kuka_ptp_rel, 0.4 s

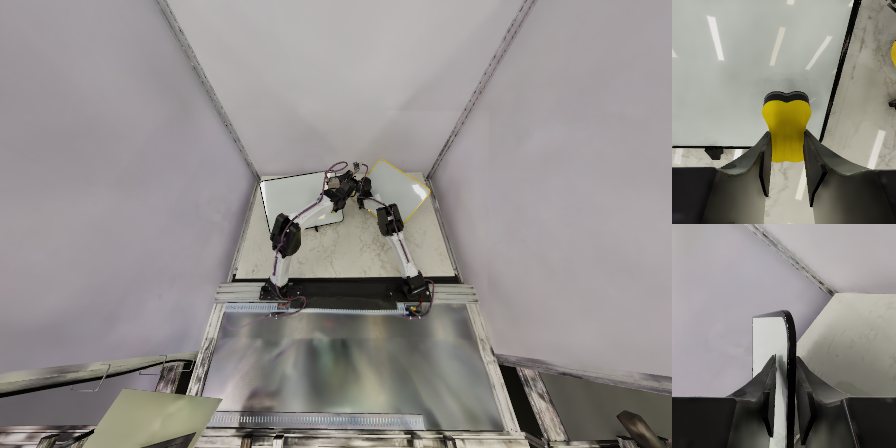R joints 21 160 123 55 -38 66, 591 59 161, 48 83 28, 60 -8 -79, 15. L joints -40 119 104 -47 -36 -46, 421 54 132, 66 20 -72, 27 -96 -2, 27. Camera -165 16 949, 50 2 -86, 1 -100 -2

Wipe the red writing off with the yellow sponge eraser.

R: GRIP(8.5)
L: PTP_REL {A1 -2.62, A2 8.17, A3 11.12, A4 -10.70, A5 7.82, A6 -5.79}
L: GRIP(0.0)
